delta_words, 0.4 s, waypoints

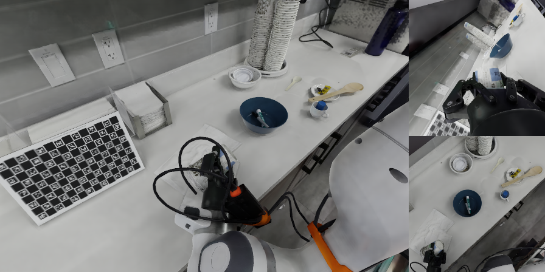R 52 448 335, 14 0 99, 53 84 -8, 68. Camera 567, 0 74 67, 100 0 0

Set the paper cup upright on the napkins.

R left 9 down 2 away 2 ccw 2 tipleft 1 open 1
